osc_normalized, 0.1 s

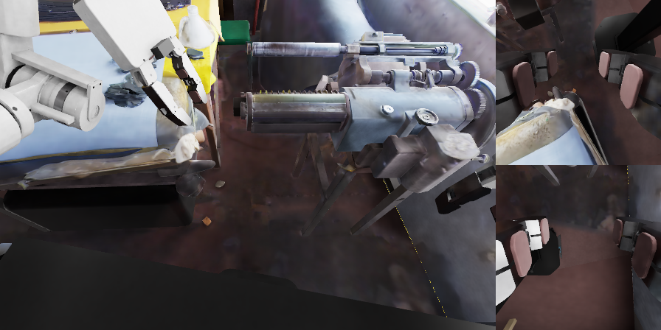R 362 -447 78, 0 0 -100, -5 -100 0, 101. L 485 230 161, -9 -40 -91, -97 23 0, 73. Base. Head 10 56. Camera 63 11 580, 55 10 -83, 17 -99 0

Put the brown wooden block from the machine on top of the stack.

[0.000, 0.000, 0.000, 0.000, 0.000, 0.000, -1.00, -0.072, -0.003, -0.091, 0.076, -0.023, -0.032, -0.42, 0.000, 0.000, 0.002, 0.000, 0.000]
